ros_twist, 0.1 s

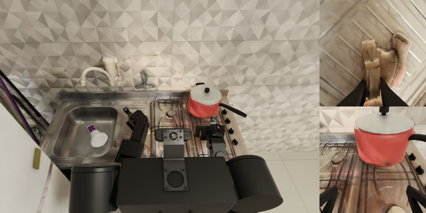R 440 -221 286, 94 2 -35, 2 -100 -2, 99. L 548 181 152, 37 15 -92, 67 -72 15, 19. Camera -188 34 1092, 69 0 -72, -1 -100 0

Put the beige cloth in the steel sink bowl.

right_twist: {linear: {x: 0.000, y: 0.000, z: 0.000}, angular: {x: 0.00, y: 0.00, z: 0.00}}
right_gripper: {position: 0.099}
left_twist: {linear: {x: 0.010, y: 0.007, z: 0.133}, angular: {x: 0.36, y: -0.26, z: -0.04}}
left_gripper: {position: 0.000}
